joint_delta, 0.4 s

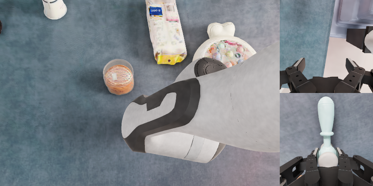R joints 0 16 21 -150 35 174 56, 428 -103 45, 10 21 -97, -89 46 0, 35. L joints 1 -40 0 -153 1 111 44, 325 256 315, -3 1 -100, -100 -1 3, 85. Camera 129 -6 879, 43 -6 -90, -15 -99 0

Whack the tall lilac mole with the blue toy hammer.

R502503497501498497502540
